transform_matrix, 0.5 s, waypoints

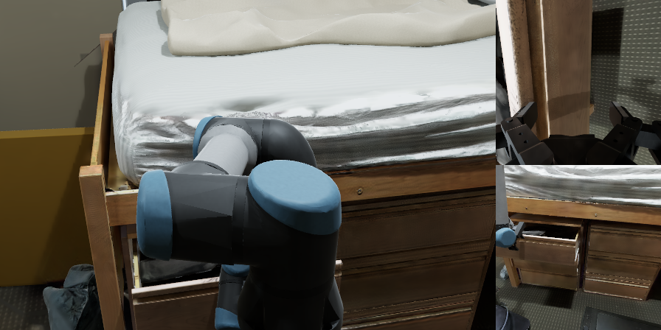R 563 109 -493, 47 10 -87, -86 -18 -48, 85. Camera -587 63 583, 87 0 -49, 0 -100 0
matrix: 0.203 -0.856 0.475 0.563 -0.979 -0.177 0.099 0.109 -0.001 -0.485 -0.875 -0.493; gripper: 0.085

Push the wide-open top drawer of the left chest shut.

matrix: 0.203 -0.838 0.507 0.598 -0.979 -0.173 0.106 0.115 -0.001 -0.518 -0.855 -0.492
